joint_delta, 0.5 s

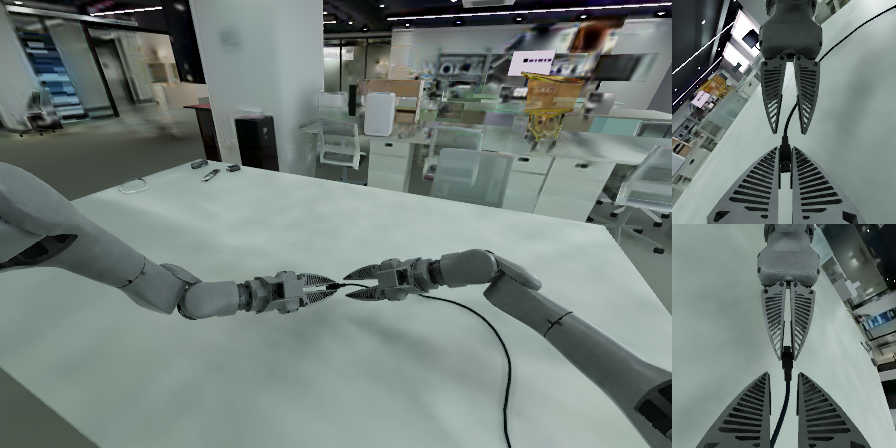R joints -26 -40 -30 -89 -15 17 49, 606 -18 81, 40 75 -53, 70 14 71, 35. L joints -47 36 159 -82 -37 -39 26, 607 35 78, 51 -78 -36, -70 -14 -70, 14. Base. Camera 42 25 606, 87 0 -50, 0 -100 1

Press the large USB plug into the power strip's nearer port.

R503509496497496491498501 L511525474505523505483486 B500500500
